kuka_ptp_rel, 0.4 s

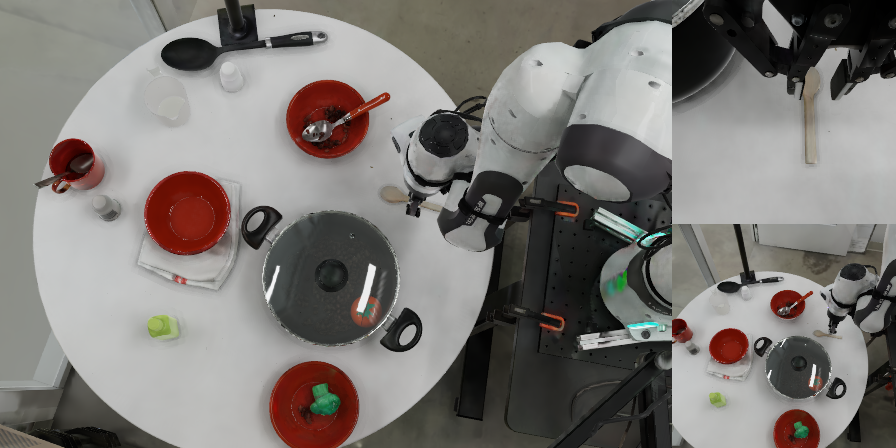R joints -18 35 -1 -146 -7 181 -4, 397 -120 69, 0 0 -100, -12 -99 0, 33. Camera 500 254 1437, 3 -21 -98, -98 -18 1

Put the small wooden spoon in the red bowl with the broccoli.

PTP_REL {A1 0.91, A2 5.54, A3 -0.70, A4 2.80, A5 0.31, A6 2.67, A7 0.07}
GRIP(27.3)
